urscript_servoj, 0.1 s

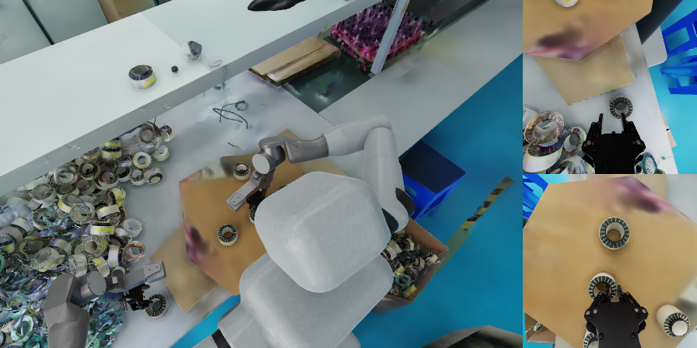R joints 74 51 -91 -113 19 47 58, 332 -106 75, -3 25 -97, 99 12 0, 17. L joints -84 84 103 -109 -10 2 -70, 309 326 73, -7 -26 -96, -96 29 -1, 40. Camera -50 166 1032, 42 -34 -84, -63 -78 0
servoj([1.2976, 0.8948, -1.5963, -1.9738, 0.3300, 0.8255, 1.0048]) # right
rq_move(192) # right
servoj([-1.4711, 1.4645, 1.7916, -1.8940, -0.1779, 0.0397, -1.2282]) # left
rq_move(108) # left

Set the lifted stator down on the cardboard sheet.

servoj([1.2946, 0.8947, -1.5969, -1.9734, 0.3280, 0.8251, 1.0040]) # right
rq_move(110) # right
servoj([-1.4551, 1.4539, 1.8052, -1.8877, -0.1709, 0.0403, -1.2039]) # left
rq_move(109) # left
